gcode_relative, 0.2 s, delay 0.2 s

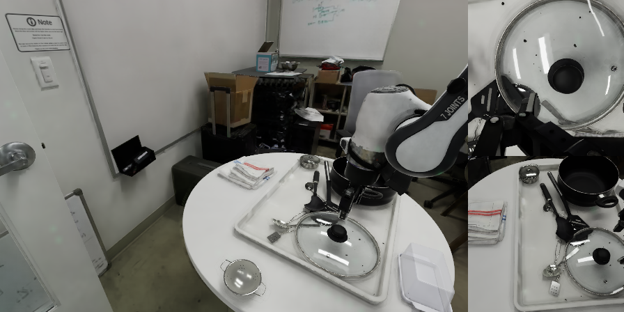R 557 12 148, 3 -2 -100, 0 100 -3, 88. Camera 434 606 598, 61 -64 -47, -72 -69 -1

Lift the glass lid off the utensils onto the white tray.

G91 G1 X0.3 Y0.3 Z0.2
